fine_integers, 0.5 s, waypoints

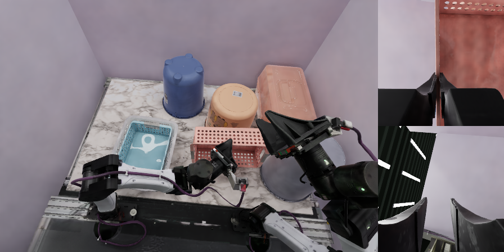R 124 -172 584, 78 55 28, 23 16 -96, 38. L 221 -151 282, 67 -74 0, -9 -8 -99, 6. Camera -137 -14 939, 54 3 -84, 8 -100 2
12370,-17184,58384,-11782,6090,-8202,3765,22118,-15129,28231,-8156,17789,-18693,601

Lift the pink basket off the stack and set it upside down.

12372,-17180,58380,-11804,6108,-8193,3742,21962,-17509,22786,-4860,17306,-17938,0
